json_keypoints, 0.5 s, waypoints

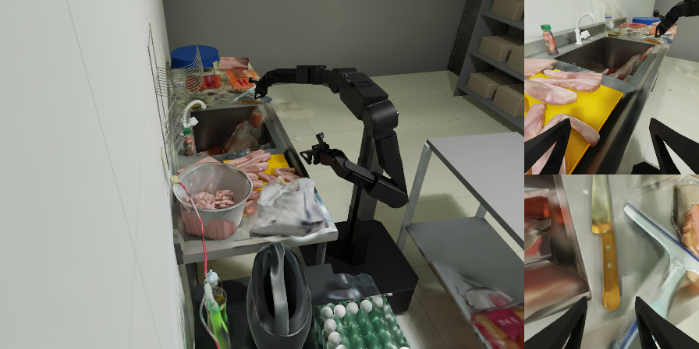R 326 -796 260, 43 -41 -80, -25 -91 33, 48. L 239 23 334, 48 -85 -23, -87 -50 1, 79. Camera 767 1511 1325, -17 -79 -59, -98 20 0
{"right": {"points": [274.4, -746.7, 356.4, 335.0, -764.8, 248.9, 317.8, -826.6, 271.0]}, "left": {"points": [180.8, 124.4, 361.5, 195.5, -1.7, 334.3, 281.6, 47.5, 333.7]}}

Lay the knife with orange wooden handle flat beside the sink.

{"right": {"points": [271.2, -737.7, 384.4, 334.0, -756.1, 278.0, 318.1, -818.9, 301.8]}, "left": {"points": [179.9, 124.0, 362.3, 195.6, -2.0, 334.2, 282.0, 48.6, 333.9]}}
